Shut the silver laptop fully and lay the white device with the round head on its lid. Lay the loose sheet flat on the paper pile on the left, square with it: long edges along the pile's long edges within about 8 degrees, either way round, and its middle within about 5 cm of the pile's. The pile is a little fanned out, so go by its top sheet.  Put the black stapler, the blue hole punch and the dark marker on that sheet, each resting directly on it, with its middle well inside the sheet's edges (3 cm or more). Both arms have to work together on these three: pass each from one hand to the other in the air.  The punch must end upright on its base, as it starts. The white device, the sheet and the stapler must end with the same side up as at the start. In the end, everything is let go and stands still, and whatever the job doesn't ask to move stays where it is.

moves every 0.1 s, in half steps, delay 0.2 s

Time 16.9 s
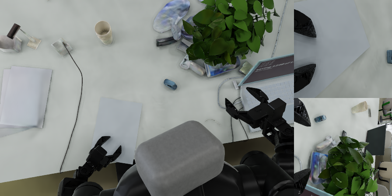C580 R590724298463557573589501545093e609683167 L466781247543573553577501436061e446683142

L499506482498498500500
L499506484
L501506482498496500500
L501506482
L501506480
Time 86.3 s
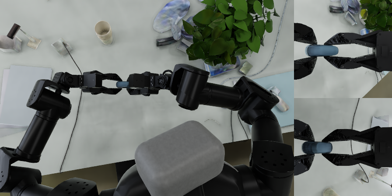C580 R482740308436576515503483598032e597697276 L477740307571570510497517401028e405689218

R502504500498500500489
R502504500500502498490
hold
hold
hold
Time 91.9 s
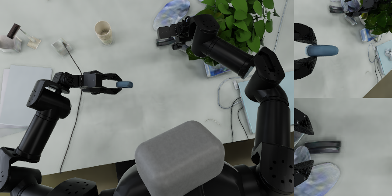C580 R534768373477595523483473595059e594676292 L477740307571570510497517401028e405689218

R504498502
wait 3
L493498518502494498490e502502500
L466492560504474494490e506508498
L418486615509446491490e510516497
L359484652511420487490e515522493
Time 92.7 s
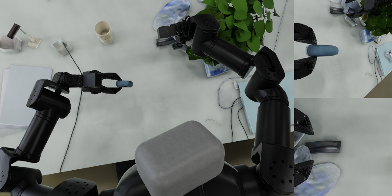C580 R534768373478595523483473595059e594675292 L475740310571569513501518402028e406689218

L298490660509402483490e519528491
L238508634505390480490e523530488
L191536583499382482490e525532484
L172570513491380481490e525532480
L189600444485386481490e526532476
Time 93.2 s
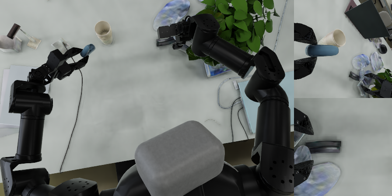C580 R534768373478595523483473595059e594675292 L420741346539558572580518442028e411696215

L231620389479398480490e526528476
L291622361477414480490e522524477
L357602370481436485490e517518481
L420564412489462491490e511510487
L470526464496484496490e504504494
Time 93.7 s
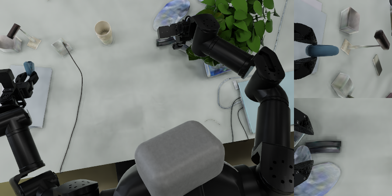C580 R534768373478595523483473595059e594675292 L359768322485569571598501520028e416702211

L492504493
hold
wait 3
L498502500
L500508500
L500508500
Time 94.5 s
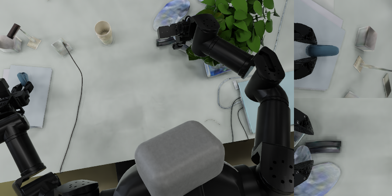C580 R534768373478595523483473595059e594675292 L355771317482571568596500526028e417703209

L500508500
L500508502
L502508502
L502508500
L502506500
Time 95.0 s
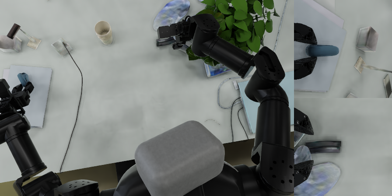C580 R534768373478595523483473595059e594675292 L355773317481571568596500527028e417703210

L502508500
L502508502
L502508502
L502508502
L502510500
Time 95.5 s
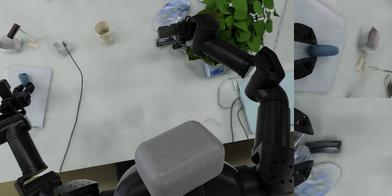C580 R534768373478595523483473595059e594675292 L355775317481571568596500527028e417703210

L502510500
L502508500
L502508502
L502506502
hold
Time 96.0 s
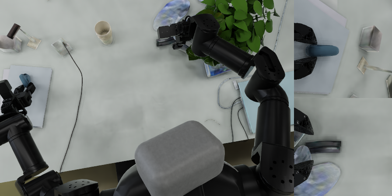C580 R534768373478595523483473595059e594675292 L355777317481571568596500527028e418703211

hold
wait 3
L500500500500500500514
hold
hold
L500500498500500500492
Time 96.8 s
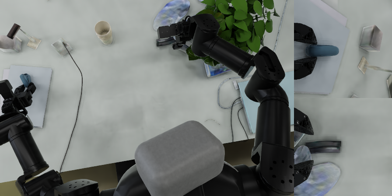C580 R534768373478595523483473595059e594675292 L355777317481571568596500527036e418704211

L500500498500500500489
L500500498500500500491
hold
hold
hold
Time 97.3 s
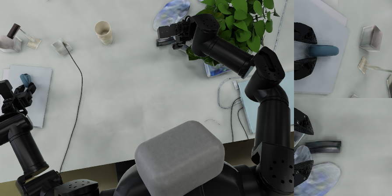C580 R534768373478595523483473595059e594675292 L355777317481571568596500526029e418704211

hold
L500500500500500500513
L500500500500500500513
L500496500500500500521
L500494498500500500514
L500488496500500500509
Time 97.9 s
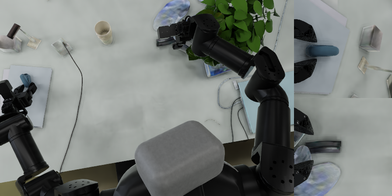C580 R534768373478595523483473595059e594675292 L355777317481570568596500526043e418704211

L501484492
L499480492
L497478492
L497478492500500502505
L497476492500500502505
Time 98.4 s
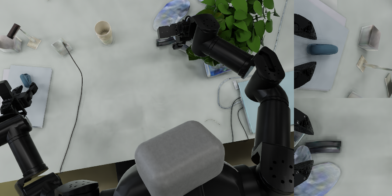C580 R534768373478595523483473595059e594675292 L357774316482571569597499526051e418704208

L499478490500500502506
L499476490
L499478490500500500505
L497478492
L496482494
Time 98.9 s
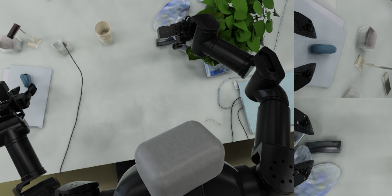C580 R534768373478595523483473595059e594675292 L357769314482570569597499526058e417703205

L498486496
L498492496
L496496498
L496498498
hold
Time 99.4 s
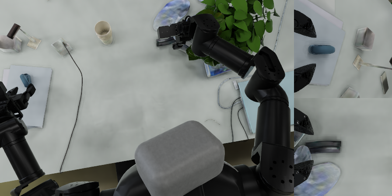C580 R534768373478595523483473595059e594676292 L357766313482570569597499526061e417703203

hold
R502508504500498498500
R502514506500496498500
R501524508500496500500
R499530510500494500500
R501536510
R500532506
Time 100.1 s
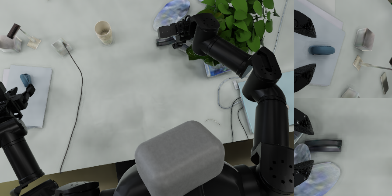C580 R534770375477595523480473594059e591676293 L357766313482570569597500526061e417703203

R500526504
R498522502
R496518502
R496516500
R498516500
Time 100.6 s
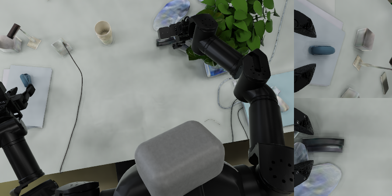C580 R534776377477595523480473594059e585678292 L357766313482570569597500526061e417703203

R498516500
R496516500
R496512500
R498508498500500500460
R498506498500500500460
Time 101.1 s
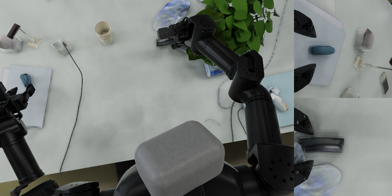C580 R534779378477595523480473594059e581679292 L357766313482570569597500526061e417703203

R498506498500500500460
R498504498500500500462
R498504496500500500462
R498504496500500500462
R498504496
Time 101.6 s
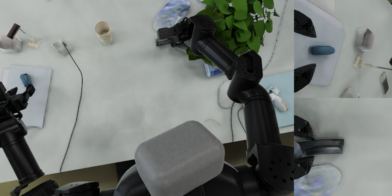C580 R534779378477595523480472594039e581680292 L357766313482570569597500526061e417703203

R498504496
R498504498
R498504498
R500504496
R500504496
R500504496
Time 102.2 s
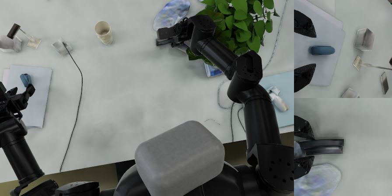C580 R534779378477595523480472594039e581680292 L357766313482570569597500526061e417703203

R500504496
R500504496
R500504496
R500504496
R500504496
R500504496
R498494496
R496484494
R491464489
R485446489
R466434476502496504490
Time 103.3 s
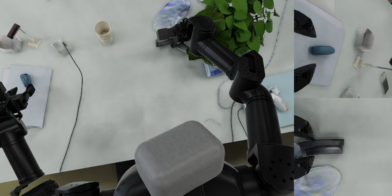C580 R534778376478595522480474594039e585679292 L357766313482570569597500526061e417703203

R453432459500494506490
R448444448499494508490
R450454448499494508490
R452462448499494508490
R468476468500496506490
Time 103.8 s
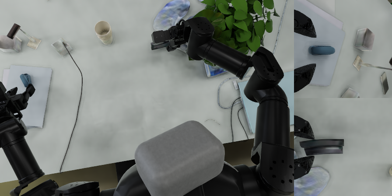C580 R525766365475594521478474594039e594676292 L357766313482570569597500526061e417703203

R470476468500496506490
R469472460500498506490
R454466447499494508490e515512491
R466476464500496506490e509512493
R469478462500498506490
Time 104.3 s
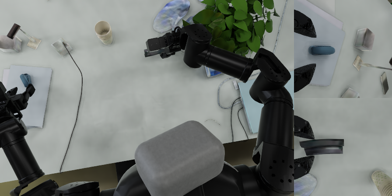C580 R516760354470593519476474593039e598676291 L357766313482570569597500526061e417703203

R465472455500498506490
R452466444499494510490
R468474466500496506490
R472476466500496506490
R463472457500496506490
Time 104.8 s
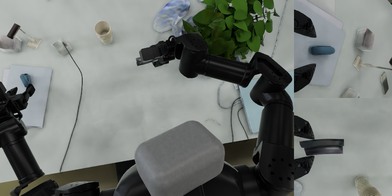C580 R508756343465592516475474593039e600678290 L357766313482570569597500526061e417703203

R452466444499494508490
R466474464500496506490
R466474464500496506490
R463472455500498506490
R450466440497494510490
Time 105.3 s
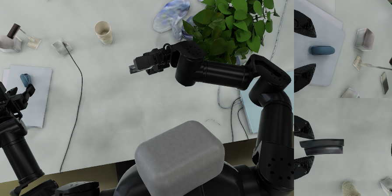C580 R501751333461591514474474593039e599680289 L357766313482570569597500526061e417703203

R467476462500496506490
R470476468500496506490
R467474462500496506490
R463472457500496506490
R470476466500496506490
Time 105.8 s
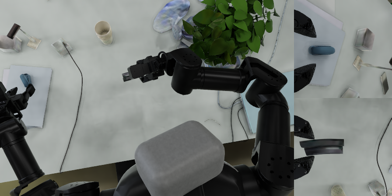C580 R492746321456589511472474592039e597681289 L357766313482570569597500526061e417703203

R479482480
R485486485e492510495
R485486485
R483486481500498504490
R487486487
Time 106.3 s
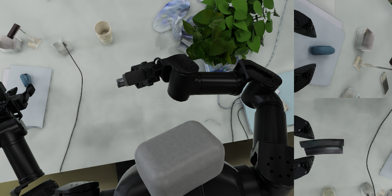C580 R488744315454588510471474592039e594683288 L357766313482570569597500526061e417703203

R491488491
R490488493
R490488493500498502490
R490488493
R490488493
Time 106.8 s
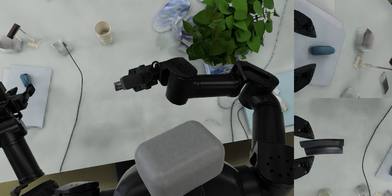C580 R486743312453588509470474592039e592684288 L357766313482570569597500526061e417703203

R492488495
R494490500
R498492502
R498492502
R498492502
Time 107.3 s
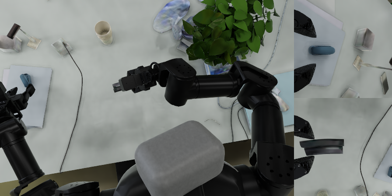C580 R485742311453588509470475592039e592684288 L357766313482570569597500526061e417703203

R498492502
R500492504
R500494502
hold
hold
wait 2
